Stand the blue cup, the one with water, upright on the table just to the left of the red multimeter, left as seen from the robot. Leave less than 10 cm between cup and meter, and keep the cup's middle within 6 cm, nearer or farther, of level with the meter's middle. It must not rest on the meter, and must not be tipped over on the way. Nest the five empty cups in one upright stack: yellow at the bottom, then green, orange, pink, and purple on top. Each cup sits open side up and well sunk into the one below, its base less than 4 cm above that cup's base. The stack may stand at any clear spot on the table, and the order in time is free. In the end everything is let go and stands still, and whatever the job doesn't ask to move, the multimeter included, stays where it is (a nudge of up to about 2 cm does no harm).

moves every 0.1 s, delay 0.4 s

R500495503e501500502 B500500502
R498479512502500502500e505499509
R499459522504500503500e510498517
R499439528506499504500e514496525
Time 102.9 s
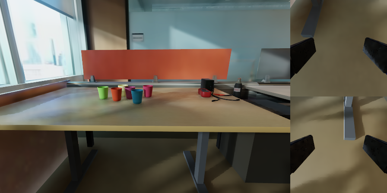C514 R592692371498567574600502501086e598642243 L402693369499567574600501501086e397642239 E500513

R498424530507499505500e518493532
R496412528507499504500e522490538
R495404522507498503500e525485542
R494400513508497503500e526481543
R494401503507497502500e527476543
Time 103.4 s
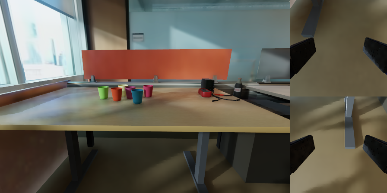C514 R593669382494562578600508501086e604639253 L402693369499567574600501501086e397642239 E500513

R494406493506498500500e527471543
R496413484507499497500e526468539
R500425477506500496500e526466534
R502437473505501495500e523465530
R505448472504503494500e521466526
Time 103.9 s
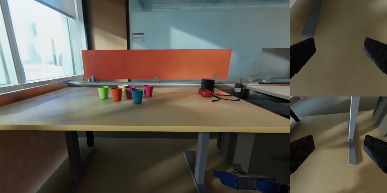C514 R591617386488552584599513506086e618628274 L402693369499567574600501501086e397642239 E500513

R508460474504504494500e518469520
R508470477503503495500e514475514
R506480483502503496500e510481510
R503488491502502498500e506489505
R500496497e502497501
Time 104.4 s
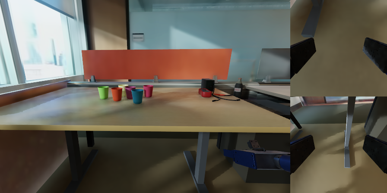C514 R593586373496546589600504503086e629612289 L402693369499567574600501501086e397642240 E500513

R498499499
hold
hold
hold
hold
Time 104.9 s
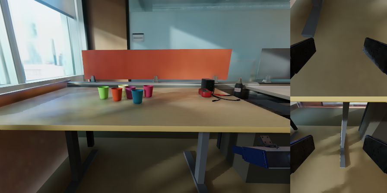C514 R596580368500544590600500500086e633604294 L402693369499567574600501501086e397642240 E500513

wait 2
R500494500497500500500
R500488500493500500500
R500486500492500500500
R500485500492500500500
R499491500495499499500
R500490500496499500500
R500487499493500500500
R499486499492500500500
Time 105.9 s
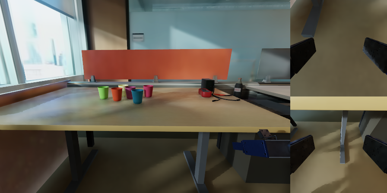C514 R596575368500555584600500499086e631595301 L402693369499567574600501501086e397642240 E500513

R499486500492500500500
R500490500496500500500
R500490500496500500500
R500488499493500500500
R499486499492500500500
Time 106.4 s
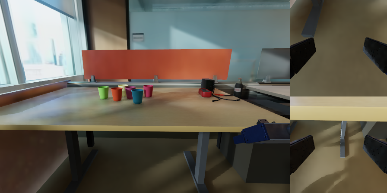C514 R595569368500565576600501500086e628583308 L402693369499567574600501500086e397642240 E500513

R499485500492500500500
R500491500495499499500e503480501
R500491500495499500500e504480499
R500487499493500500500
R500486499492500500500
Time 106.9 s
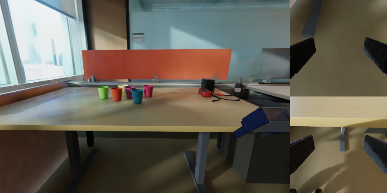C514 R595563367500574567600501500086e625571312 L402693369499567574600501500086e397642240 E500513

R500486500492500500500
R500490500496500500500
R499491500496500500500
R500488500492500500500e499474497
R499486500492500500500e499470496
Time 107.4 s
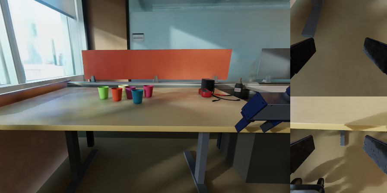C514 R595557367499582557600501500086e623558313 L402693369499567574600501500086e397642240 E500513

R500486500492500500500
R500490500495500500500
R500491500497500500500
R500488501497500499500
R500486502496500500500
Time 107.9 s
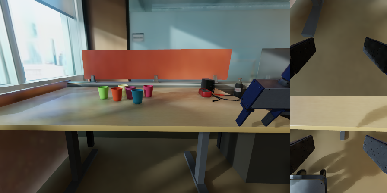C514 R595551367499589546600501500086e621547313 L402693369499567574600501500086e397642240 E500513

R499486502496500500500
R499486502496500500500
R500486501496500500500e495475492
R500486501497500500500e494475491
R500489501498500500500
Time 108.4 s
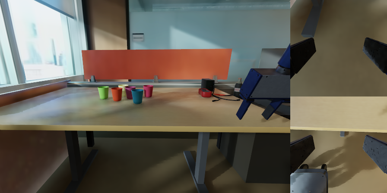C514 R595545367499592540600501500086e617536311 L402693369499567574600501500086e397642240 E500513

R499489502498500500500
R499487503497500500500
R500486503
R500486503498500500500
R499485502497499500500
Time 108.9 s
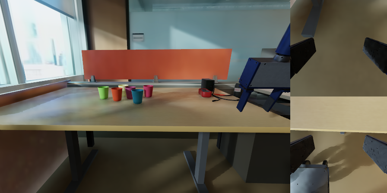C514 R595539368499594534600501500086e613524307 L402693369499567574600501500086e397642240 E500513

R500485502497500500500
R500488502
R498490500499500499500
R499491501
R500491502498500500500 L500497500
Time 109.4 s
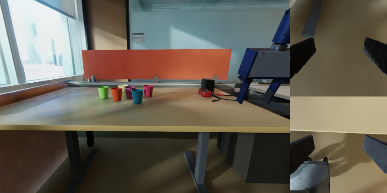C514 R595532370498596529600502500086e605511301 L402693369499567574600501500086e397641240 E500513

R500491502 Le505480501
R500490502498500500500
R499490502 L501502500
R500490502498500500500 L500505500
R500491502 L500507500
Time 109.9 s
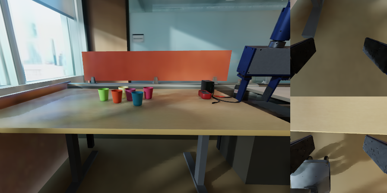C514 R595534368499596527600501500086e599506294 L403699369500567574600501499086e397643240 E500513

R500490502498500500500 L501505499
R500491502 L501507499
R500490502498500500500 L500507499
R500492502 L500509500e508481506
R501491502498500499500 L501506499
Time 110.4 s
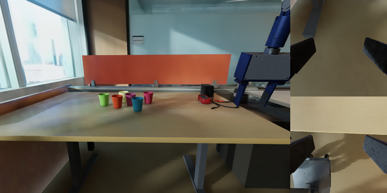C514 R595534373499597524600501501086e600503300 L403703370499567574600501501086e401639241 E500513

R501490502 L501505499
R500490502498500500500 L501506499
R500491502 L501508500
R500491502498500500500 L501507499
R500491502 L501507499
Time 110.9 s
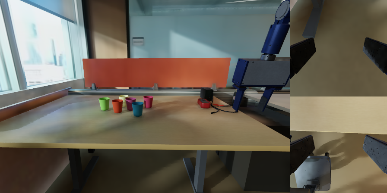C514 R596542370499598521600501500086e600509298 L403714367499567574600501500086e404642240 E500513

R500490502498500500500 L502507498
R500491502 L502507499
R500491501 L503507499
R500492501499500500500 L503507499
R500492502498500500500 L502509499e517476519
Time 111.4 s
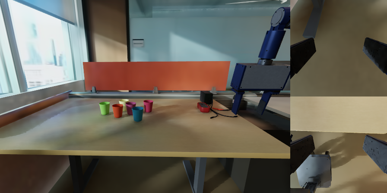C513 R597550376499598518600501500086e601515305 L404728371499567574600501501086e409646248 E500513

R500491502498499500500 L502505499e516474521
R500490502 L504503500
R500491502498500500500e498491507 L505506499
R500495501e498496506 L507509497
R501497500 L508507498
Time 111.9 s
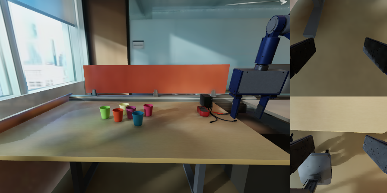C514 R596550376499599515600501500086e600512306 L403731372499567574600501500086e413641254 E500513

L507509498
L505508498
L503505499
L502503499e501501500
L502501500
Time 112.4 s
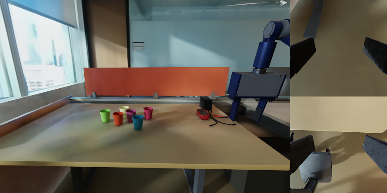C513 R595553373499599514600501501086e599515303 L402738365498568574600501501086e416640253 E500513

hold
hold
B504500506
B509500511
B513500516
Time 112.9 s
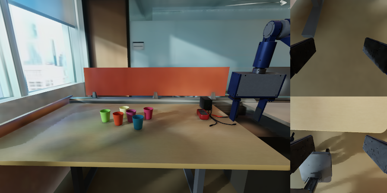C513 R595553373499599514600501501086e599515303 L403738366499567574600501501086e417640254 E500513

B516500519
B517500520
B517500520
B517500520
B517500520
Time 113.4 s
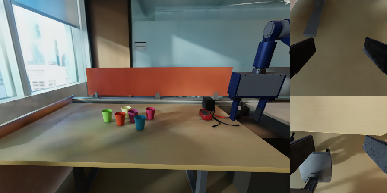C514 R593555377499599514600501501086e597517307 L401740370499567574600501501086e415642259 E500513

B517500520
B517501520
B517501520
B517501519
B517501519
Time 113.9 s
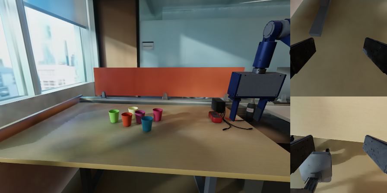C513 R597553380498599514600501503086e602515310 L404738368497567574600501503086e421640257 E500513

B517501520
B517501520
B517501520
B517501520
B517501520
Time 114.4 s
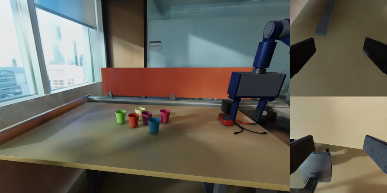C514 R598556373499599514600501502086e602517304 L406741365498567574600501501086e421642254 E500513

B517501520
B517501520
B517501520
B517500520
B517500520
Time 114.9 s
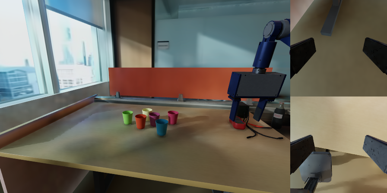C514 R593556378499599514600501501086e596517309 L400741372499567574600501501086e414642260 E500513

B516500519
B516501519
B517501520
B517501520
B517501520
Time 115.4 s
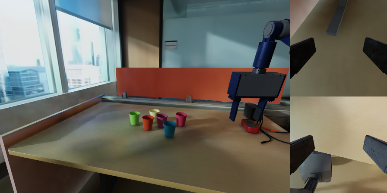C514 R598555378499599514600501502086e602517309 L405741370498567574600501502086e420642259 E500513

B517501520
B517501520
B517501520
B517500520
B517500520
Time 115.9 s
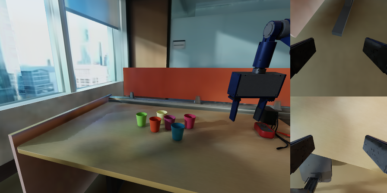C514 R590552373499599514600501501086e594514303 L398738366499567574600501501086e412639254 E500513

B517500520
B517501520
B517501520
B517501520
B517501520
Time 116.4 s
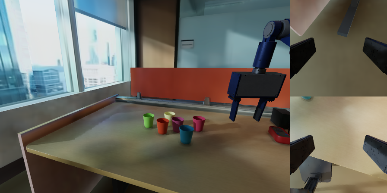C514 R595555379499599514600501502086e599517309 L403741370498567574600501502086e418642259 E500513

B517500519
B517500520
B517500520
B517501520
B517501520
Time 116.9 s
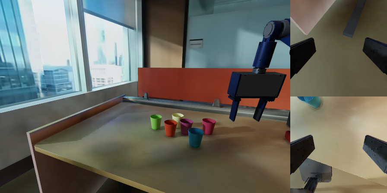C514 R593555378499599514600501501086e597517309 L401740371499567574600501501086e415642260 E500513

B517501520
B517500520
B517500520
B517500520
B517501519
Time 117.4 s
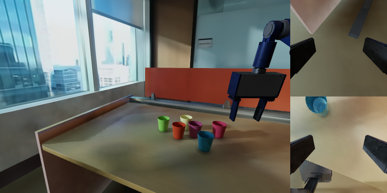C513 R594553379499599514600501502086e599515309 L402738370498567574600501502086e417639258 E500513

B517501520
B517501520
B517500520
B517500520
B517500520
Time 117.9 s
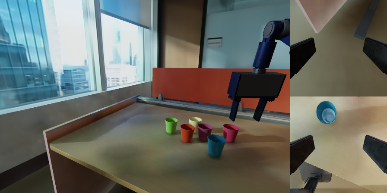C513 R594555374499599514600501502086e598517304 L401740365498567574600501501086e417642254 E500513

B517500520
B517501520
B518501520
B518501520
B518500520
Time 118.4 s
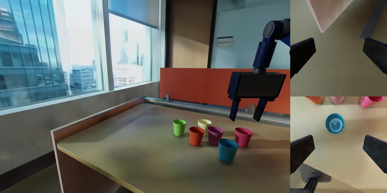C514 R599555380499599514600501503086e604517311 L407740370498567574600501502086e423641259 E500513

B517500520
B517500519
B517500519
B517500519
B517500520
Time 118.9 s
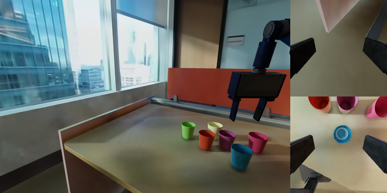C514 R595554377499599514600501503086e600516307 L403739367498567574600501502086e419640256 E500513

B517500520
B517501520
B517501520
B517501520
B517500520
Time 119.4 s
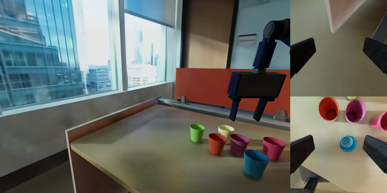C514 R594554375499599514600501501086e597515305 L401739369499567574600501500086e415640257 E500513

B517500520
B517500520
B517500520
B517500520
B517500520
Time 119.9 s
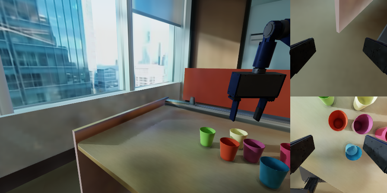C514 R592554375499599514600501502086e596516305 L399740366498567574600501502086e415641254 E500513

B517500520
B517500520
B517500520
B513500514
B508500508
